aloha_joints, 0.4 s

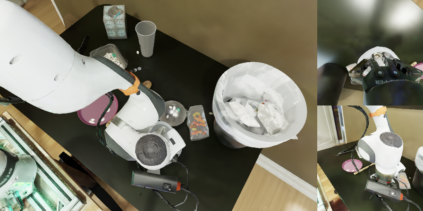R joints -23 28 -17 -133 52 157 -116, 380 -342 80, 18 8 -98, -48 87 -2, 33. Camera 240 -453 852, 35 29 -89, 64 -77 0
[-0.405, 0.481, -0.304, -2.322, 0.899, 2.737, -2.026, 0.38]

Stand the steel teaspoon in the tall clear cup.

[-0.181, 0.108, -0.562, -2.482, 0.371, 2.614, -1.383, 0.00]
